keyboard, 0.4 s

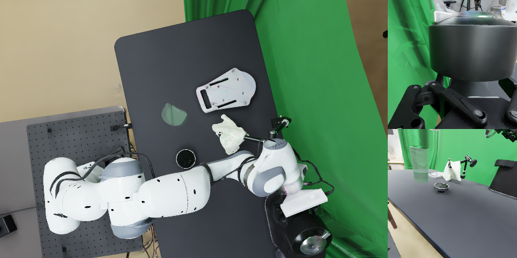R 375 1024 -278, 40 47 -79, -91 12 -39, 84. Camera 1379, 0 100 4, 100 0 0

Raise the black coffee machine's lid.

> w1
